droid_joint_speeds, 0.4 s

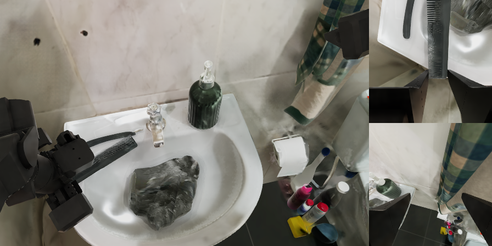R joints -1 71 72 -45 0 0, 351 -314 264, 73 -1 -69, -1 -100 -1, 86. L joints -8 113 81 -41 2 73, 428 247 45, 28 -7 -96, -95 -16 -27, 28. Camera 131 131 579, 48 -26 -84, -47 -88 0

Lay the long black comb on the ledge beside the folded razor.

[0.00, 0.00, 0.00, 0.00, 0.00, 0.00, 0.00, 0.01, 0.11, 0.14, 0.10, 0.01, 0.19, 0.75]
